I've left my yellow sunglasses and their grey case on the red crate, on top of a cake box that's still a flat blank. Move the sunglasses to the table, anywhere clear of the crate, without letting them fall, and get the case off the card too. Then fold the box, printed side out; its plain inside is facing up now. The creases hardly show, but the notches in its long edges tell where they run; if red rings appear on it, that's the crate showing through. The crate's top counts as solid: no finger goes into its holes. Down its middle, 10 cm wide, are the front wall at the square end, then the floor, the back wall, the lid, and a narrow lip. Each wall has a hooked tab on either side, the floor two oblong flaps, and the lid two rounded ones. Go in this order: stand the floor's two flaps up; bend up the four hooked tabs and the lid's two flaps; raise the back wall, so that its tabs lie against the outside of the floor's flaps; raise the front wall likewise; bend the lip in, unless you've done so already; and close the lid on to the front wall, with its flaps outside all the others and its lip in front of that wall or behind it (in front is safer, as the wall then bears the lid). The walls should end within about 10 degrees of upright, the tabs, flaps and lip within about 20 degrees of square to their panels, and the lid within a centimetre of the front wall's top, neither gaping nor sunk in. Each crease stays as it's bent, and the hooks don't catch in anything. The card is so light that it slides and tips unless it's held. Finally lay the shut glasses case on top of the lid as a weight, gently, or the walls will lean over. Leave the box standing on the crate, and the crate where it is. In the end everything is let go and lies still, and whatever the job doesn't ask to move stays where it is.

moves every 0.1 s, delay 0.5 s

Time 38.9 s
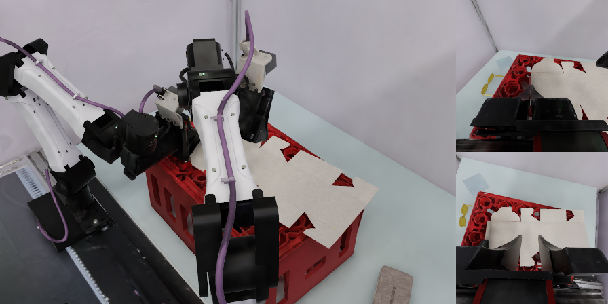C541 R516626414559555558574491433040 L486641435565504576576498435000

L500499500500501500525
L500500500500501500521
hold
hold
hold
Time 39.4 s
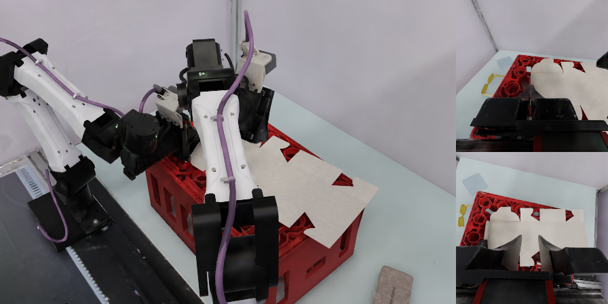C541 R516626414559555558574491433040 L486641435565504576576498435013

hold
L498486499500505501500
L495472499500510502500
L495472499501509502500
L492479512501511503500
L489496524503513506500
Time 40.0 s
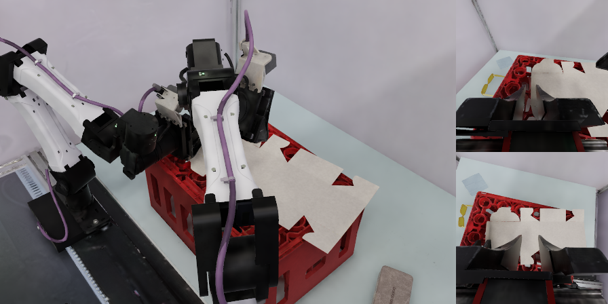C541 R516626414559555558574491433040 L486641435566504575576497435025

L486506535504516508500
R491502506 L483512540505518509500
R483505513 L487515535505521510500
R476508519 L491519530505523512500
R481511515 L499523515504521512500
